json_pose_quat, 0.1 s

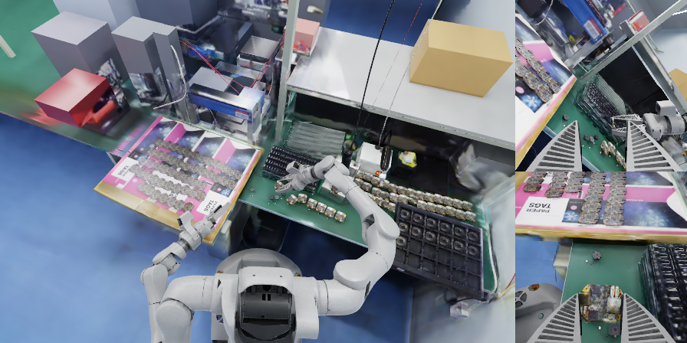R 600 -87 122, 18 57 -80, 95 -31 0, 55. L 423 178 216, 82 -54 -21, -19 -60 78, 61. Camera -145 30 1332, 57 0 -82, 3 -100 2
{"right": {"position": [0.600, -0.087, 0.122], "rotation": [0.187, -0.768, -0.557, -0.254], "gripper": 0.055}, "left": {"position": [0.423, 0.178, 0.216], "rotation": [0.429, 0.768, 0.133, 0.457], "gripper": 0.061}}

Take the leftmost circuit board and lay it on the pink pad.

{"right": {"position": [0.593, -0.084, 0.127], "rotation": [0.240, -0.740, -0.540, -0.321], "gripper": 0.045}, "left": {"position": [0.445, 0.151, 0.210], "rotation": [0.519, 0.738, 0.122, 0.412], "gripper": 0.062}}
